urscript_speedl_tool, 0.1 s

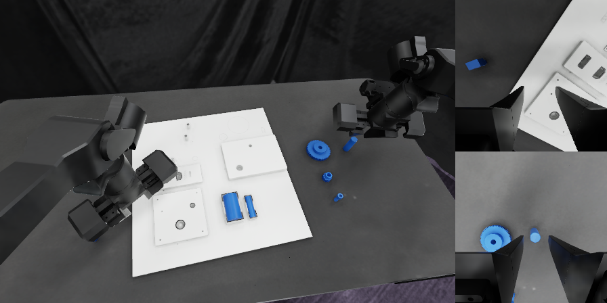R 349 463 348, 2 98 21, 99 0 -11, 33. L -166 471 163, -5 100 5, 70 0 71, 42. Camera 537, 3 85 53, 100 -4 0

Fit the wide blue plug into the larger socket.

speedl(in_tool([0.000, 0.000, 0.000, 0.00, 0.00, 0.00]), a=5) # right
rq_move(154) # right
speedl(in_tool([0.104, -0.263, 0.057, 0.10, -0.03, -0.90]), a=5) # left
rq_move(129) # left
